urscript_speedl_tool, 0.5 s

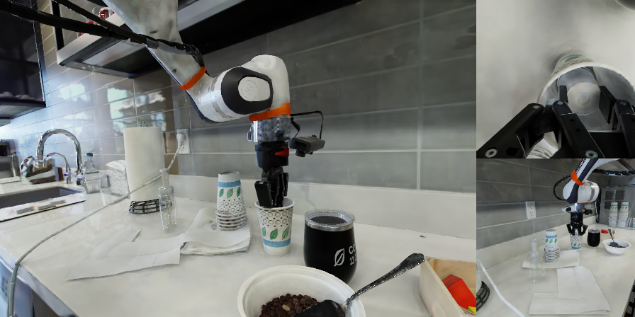R 74 183 524, 0 100 0, -52 0 -86, 33. Camera 268, -1 9 100, 100 6 0

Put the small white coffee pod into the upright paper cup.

speedl(in_tool([0.000, 0.001, 0.000, 0.00, -0.01, 0.00]), a=5)
rq_move(114)
